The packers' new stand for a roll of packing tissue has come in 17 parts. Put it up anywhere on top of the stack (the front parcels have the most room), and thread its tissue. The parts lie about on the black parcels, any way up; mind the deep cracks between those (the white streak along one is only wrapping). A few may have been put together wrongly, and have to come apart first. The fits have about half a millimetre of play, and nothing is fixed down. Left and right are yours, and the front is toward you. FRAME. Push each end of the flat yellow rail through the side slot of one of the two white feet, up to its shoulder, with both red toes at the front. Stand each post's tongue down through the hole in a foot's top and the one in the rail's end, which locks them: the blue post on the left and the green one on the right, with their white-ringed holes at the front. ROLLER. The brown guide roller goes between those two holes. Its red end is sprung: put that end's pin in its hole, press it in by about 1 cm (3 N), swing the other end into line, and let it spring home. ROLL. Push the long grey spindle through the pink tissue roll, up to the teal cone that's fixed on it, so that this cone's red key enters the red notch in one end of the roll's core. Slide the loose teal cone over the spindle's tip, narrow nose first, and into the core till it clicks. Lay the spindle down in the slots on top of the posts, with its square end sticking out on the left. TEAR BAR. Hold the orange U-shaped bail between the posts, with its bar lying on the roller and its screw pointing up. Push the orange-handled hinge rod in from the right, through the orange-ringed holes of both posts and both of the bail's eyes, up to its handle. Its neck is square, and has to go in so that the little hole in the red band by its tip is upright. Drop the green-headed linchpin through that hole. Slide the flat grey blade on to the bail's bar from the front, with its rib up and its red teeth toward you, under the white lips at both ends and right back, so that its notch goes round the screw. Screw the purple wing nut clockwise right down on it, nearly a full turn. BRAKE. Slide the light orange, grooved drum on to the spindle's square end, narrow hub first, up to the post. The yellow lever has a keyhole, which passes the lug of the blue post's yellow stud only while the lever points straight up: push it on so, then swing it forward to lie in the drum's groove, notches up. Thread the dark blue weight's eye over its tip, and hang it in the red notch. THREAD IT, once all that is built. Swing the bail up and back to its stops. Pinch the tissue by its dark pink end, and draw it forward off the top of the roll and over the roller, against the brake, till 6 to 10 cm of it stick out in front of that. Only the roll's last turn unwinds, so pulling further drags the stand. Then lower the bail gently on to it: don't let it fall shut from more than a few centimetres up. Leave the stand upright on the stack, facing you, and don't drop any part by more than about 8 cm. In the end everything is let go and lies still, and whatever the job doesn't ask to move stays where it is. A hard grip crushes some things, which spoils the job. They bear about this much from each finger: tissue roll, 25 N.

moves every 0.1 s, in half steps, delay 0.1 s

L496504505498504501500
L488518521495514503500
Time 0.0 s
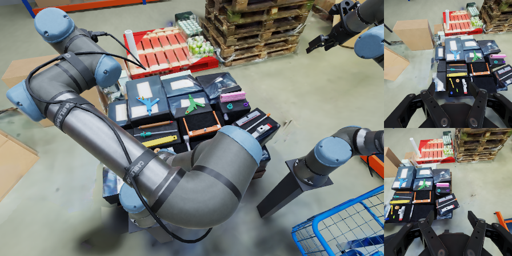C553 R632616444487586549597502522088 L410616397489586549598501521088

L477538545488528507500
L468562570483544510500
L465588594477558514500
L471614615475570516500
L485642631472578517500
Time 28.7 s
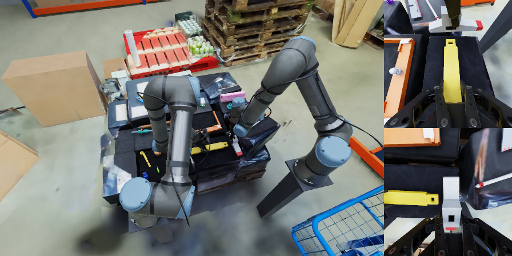C553 R568774428505597476597501526038 L520783422548587510522499402045

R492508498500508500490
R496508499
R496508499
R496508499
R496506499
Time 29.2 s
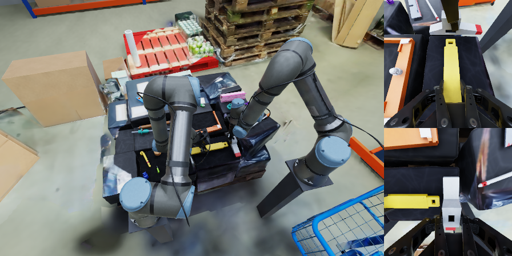C553 R567776428504597475598501522038 L520783422548587510522499402045

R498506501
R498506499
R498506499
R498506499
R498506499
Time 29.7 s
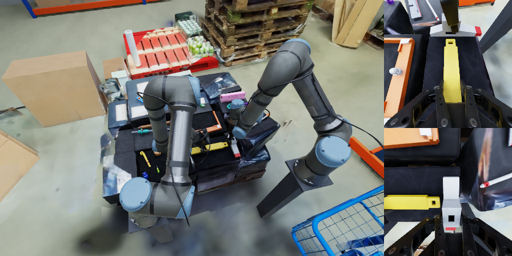C553 R566777428504597475598501522038 L520783422548587510522499402045

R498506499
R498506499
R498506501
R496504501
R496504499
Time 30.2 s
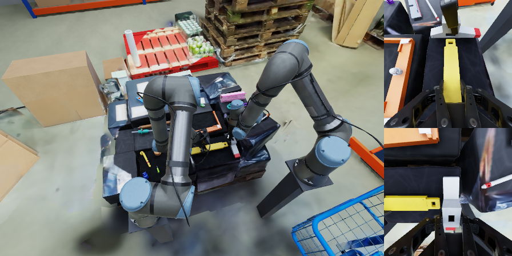C553 R566779428504597475598501522038 L520783422548587510522499402045

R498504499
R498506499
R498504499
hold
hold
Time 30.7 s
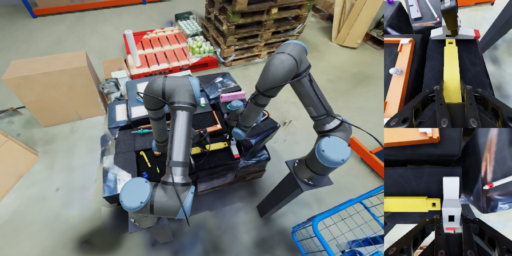C553 R565780428504597475598501522038 L520783422548587510522499402045

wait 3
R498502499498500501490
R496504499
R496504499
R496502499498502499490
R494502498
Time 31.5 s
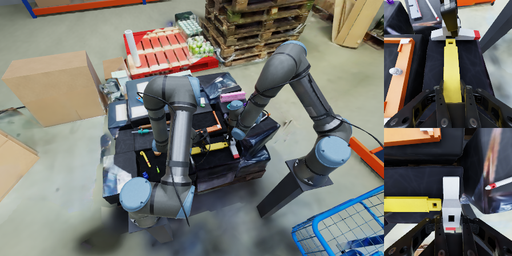C553 R565780427504597474598502522038 L520783422548587510522499402045

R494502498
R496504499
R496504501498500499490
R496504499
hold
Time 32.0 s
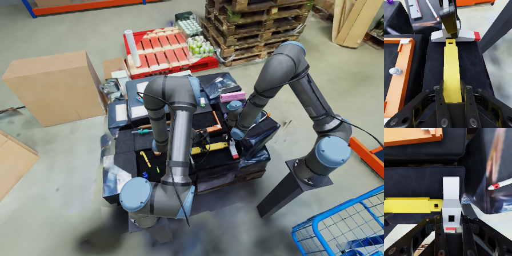C553 R563781427504596473598502521038 L520783422548587510522499402045

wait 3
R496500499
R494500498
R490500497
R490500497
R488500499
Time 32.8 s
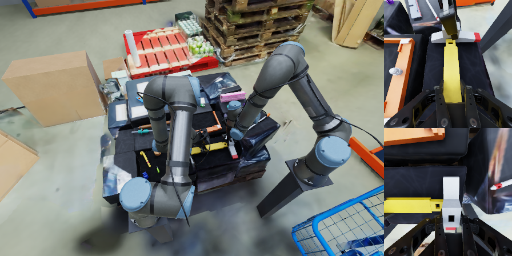C553 R562781427504596473598502521038 L520783422548587510522499402045

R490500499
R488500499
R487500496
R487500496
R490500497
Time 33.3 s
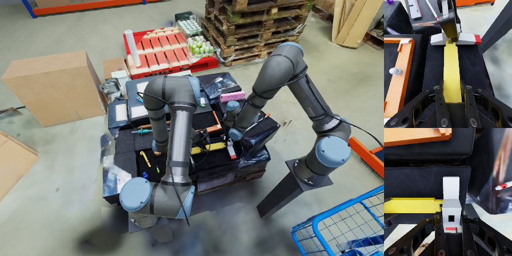C553 R560781426504596473598502521038 L520783422548587510522499402045

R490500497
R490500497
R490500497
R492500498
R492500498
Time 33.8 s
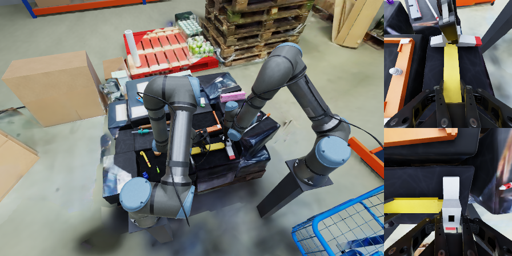C553 R558781426504596473598502521038 L520783422548587510522499402045

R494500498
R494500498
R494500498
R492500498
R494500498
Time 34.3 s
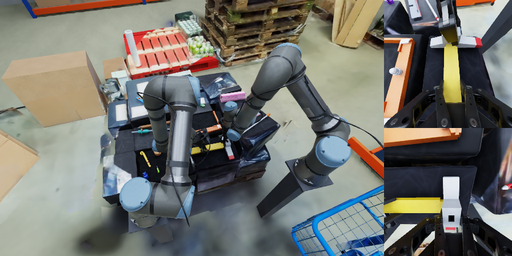C553 R556781426504596473598502521038 L520783422548587510522499402045

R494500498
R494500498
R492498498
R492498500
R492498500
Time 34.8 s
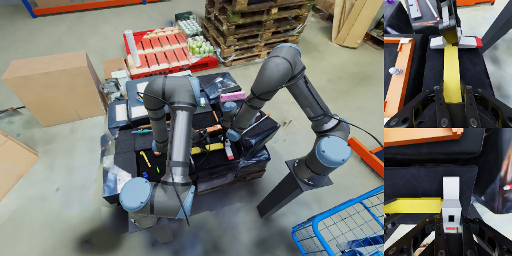C553 R556781425504596473598501521038 L520783421548587510522499402045

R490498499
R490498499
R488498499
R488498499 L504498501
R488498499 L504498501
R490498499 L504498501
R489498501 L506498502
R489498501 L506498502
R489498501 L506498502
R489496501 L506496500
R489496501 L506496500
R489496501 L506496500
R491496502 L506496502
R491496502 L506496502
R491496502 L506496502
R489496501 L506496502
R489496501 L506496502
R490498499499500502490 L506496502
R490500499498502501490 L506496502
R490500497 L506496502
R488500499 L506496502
